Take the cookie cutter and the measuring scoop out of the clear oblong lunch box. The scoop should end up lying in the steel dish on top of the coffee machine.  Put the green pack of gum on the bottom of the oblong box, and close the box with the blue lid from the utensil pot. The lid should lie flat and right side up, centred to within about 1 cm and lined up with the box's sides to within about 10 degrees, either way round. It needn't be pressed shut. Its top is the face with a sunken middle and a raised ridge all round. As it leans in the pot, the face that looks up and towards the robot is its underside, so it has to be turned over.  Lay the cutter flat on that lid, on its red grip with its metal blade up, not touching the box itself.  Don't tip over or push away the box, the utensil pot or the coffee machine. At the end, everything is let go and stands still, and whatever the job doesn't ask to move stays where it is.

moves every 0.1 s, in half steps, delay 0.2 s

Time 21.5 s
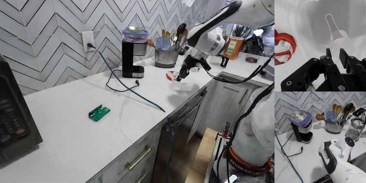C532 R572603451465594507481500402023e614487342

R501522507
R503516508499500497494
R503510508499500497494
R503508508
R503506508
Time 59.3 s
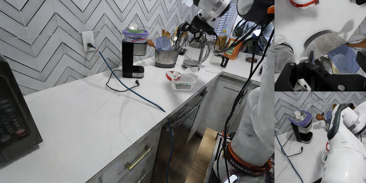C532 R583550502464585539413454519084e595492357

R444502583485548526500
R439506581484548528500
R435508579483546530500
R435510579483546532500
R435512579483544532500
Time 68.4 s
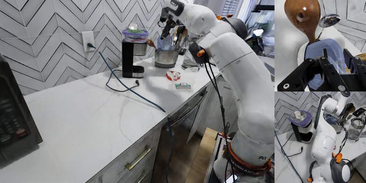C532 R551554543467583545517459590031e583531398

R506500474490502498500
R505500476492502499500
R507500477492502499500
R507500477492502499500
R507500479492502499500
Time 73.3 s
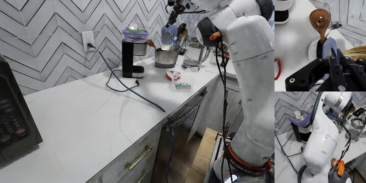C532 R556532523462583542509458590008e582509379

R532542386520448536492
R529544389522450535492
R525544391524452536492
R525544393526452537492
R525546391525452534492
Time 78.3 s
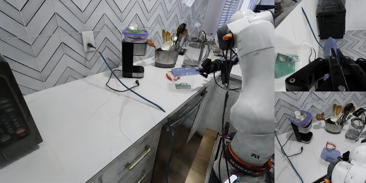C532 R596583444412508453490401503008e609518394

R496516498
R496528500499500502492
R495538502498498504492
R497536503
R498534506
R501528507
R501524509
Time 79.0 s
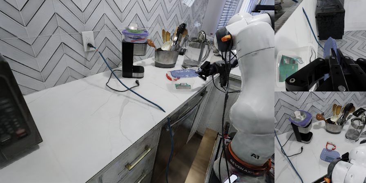C532 R595587443412505453492400504008e609520395

R502520512
R502522512
R502524512
R501524513
R503520514
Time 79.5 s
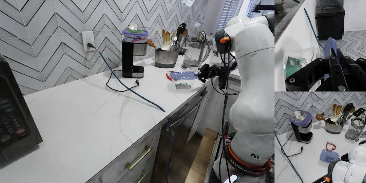C532 R595590443412503452494400505008e609522397

R503516514
R503512514502500494514
R503510514502500494507
R501510513502500494506
R501510513
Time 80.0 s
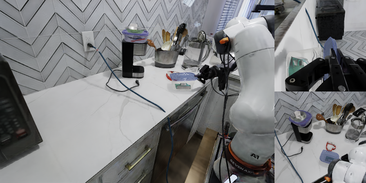C532 R595591443412503452494400505012e609523398

R501508509
R500504506
hold
hold
hold
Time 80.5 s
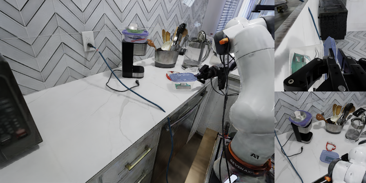C532 R595593444412505452492400504014e609524398

hold
hold
hold
hold
hold
hold
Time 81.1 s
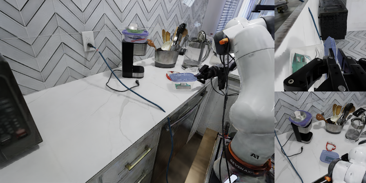C532 R595593444412506452491400504014e609524398

R513498499
R529498499
R542498498
R551498497
R552476495503498493500
R547452491508496486500
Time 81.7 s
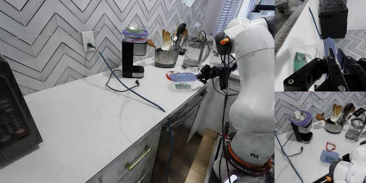C532 R598593445412506454491401504014e611523398

R523438501513494473500
R498430510520494463500
R471442523524496452505
R451456530526496448505
R442470530526498448506
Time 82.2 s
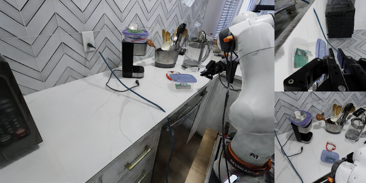C532 R605587448413520455478402498015e612519394

R441480528525500450500
R444486525526502452500
R447488524525502454500
R447494524525502454500
R447500524525502454500
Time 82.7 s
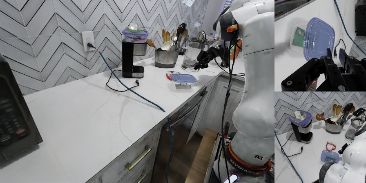C532 R595582458427556460447417481022e601507383

R442512526524500453500
R439522527523500455500
R437532528523500455500
R438538529523500455500
R460532514516498467500
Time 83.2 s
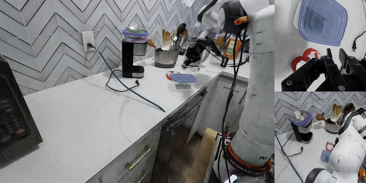C532 R583582468448581473424442470022e594500373

R462532514516498467500
R464534520517498464500
R476528512514498471500
R469530511512498470500
R473530513512498470500
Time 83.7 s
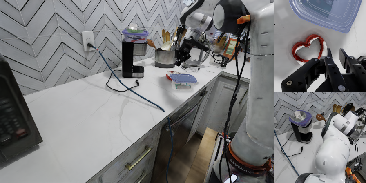C532 R572587477469594485413466465022e587499369

R479534515512498470500
R486532512509498473500
R498538504508498475500
R509538499507498477500
R515538495507498479500
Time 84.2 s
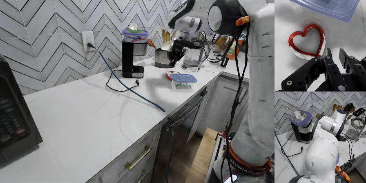C532 R564590481483598493409482463022e582500367

R515536491506496481500
R515534491505496483500
R513532490503496482500
R513532490503498482500
R513530490502498484500
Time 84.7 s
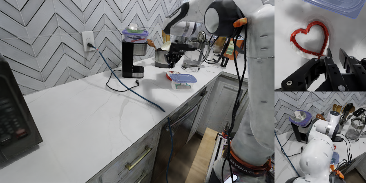C532 R564594482492600498407492463022e579501366

R515524489503496488500
R518518488499496491500
R518512488499496493500
R518510488499496493500
R516510487499496493500
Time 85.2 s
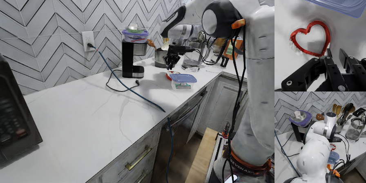C532 R563597483497600500407497463022e577501366

R516510487499496493500
R514510488498496495500
R508508492
R504504495
hold
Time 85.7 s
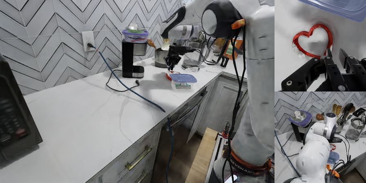C532 R565598482500600500407499463022e576501365

hold
hold
hold
hold
hold
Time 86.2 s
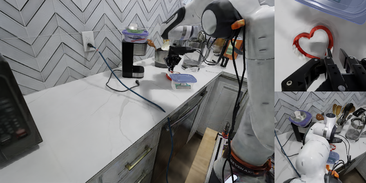C532 R565598481500600499407500462022e576501365

hold
R502520496
R501540492
R501552492
R496554494
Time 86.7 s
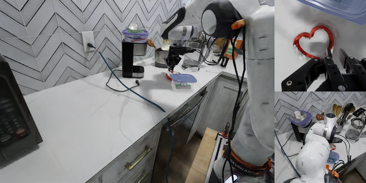C532 R566599481501600500408500462022e576501365

R491550496
R487546499
R488532502
R490520502
R490508502
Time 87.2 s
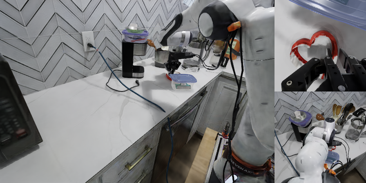C532 R567608480503600500408502461022e574503366

R490504502501500507500
R490502502501500507478
R491502501500500506478
R494500498498500504481
R496498498499500502491
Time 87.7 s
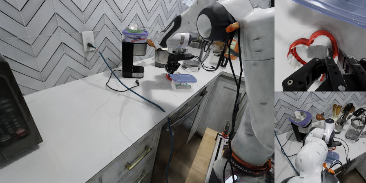C532 R566610480502600500408501461013e573503367

R497498497
R497498497
R497498497
R497498497
hold
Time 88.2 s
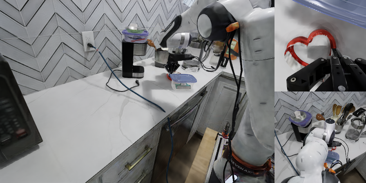C532 R566610480500600500408500461003e574503367

hold
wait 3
R503480499
R503464499
R505428493
R509396489
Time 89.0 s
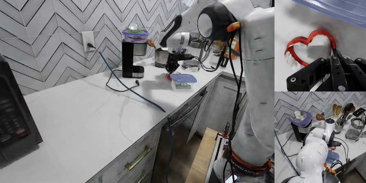C532 R565609480500600500408500461003e574503366

R511370483
R511358479
R508396482497504497497
R506440485497504497497
R505478489496506494497
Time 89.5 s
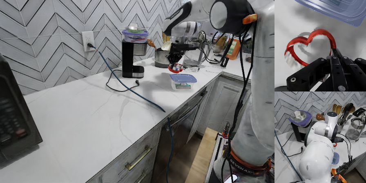C532 R566591480498600501409498459003e581498362

R506500492496506490497
R505506493496506490497
R506506496496504490497
R504504500498504490497
R506502502499502493497
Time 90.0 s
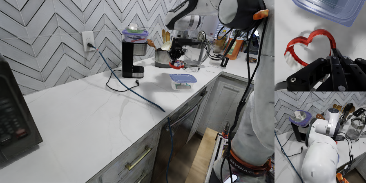C532 R566585478497600501409497460003e584495360

R504498506
R502496505
R502494505
R501496503
hold
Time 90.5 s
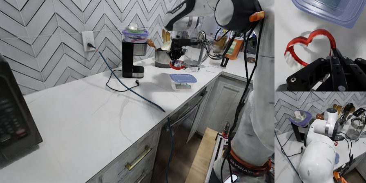C532 R567586478500600500408500461003e582496360

hold
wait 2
R501494483500516500497
R504486465500532500497
R504480448500544500497
R500476433499548502497
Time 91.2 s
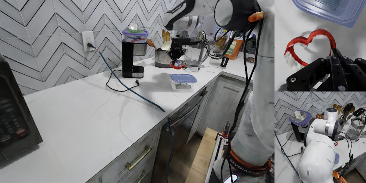C532 R567585478502600500406501465003e583496360

R498480421498550504497
R498484415500550506497
R498494410499550508497
R498500406498550510497
R496506405498550510497
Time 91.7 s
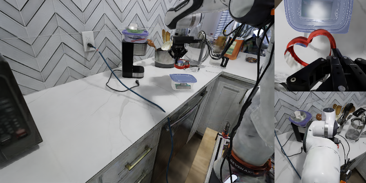C532 R569581470507600500400507496003e589492354

R494510404498548510497
R488510424500534511497
R484518435500526511497
R482526445501520509497
R483528456501516507497
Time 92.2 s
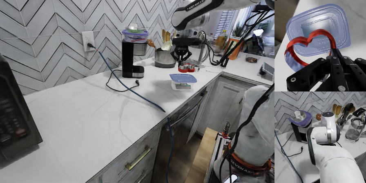C532 R572581458507600497404508526003e603488348

R483532469501508507497
R482532480503502508497
R484532487505500509497
R482530491505498509497
R484526491503498508497
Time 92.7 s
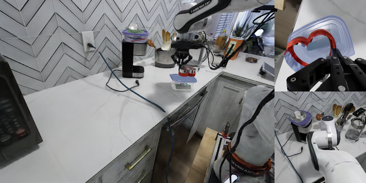C532 R572585452507600495407508535003e608488346

R485526494503498508497
R485526494503498508497
R484524496503498508497
R486520496503498508497
R486516498503498508497
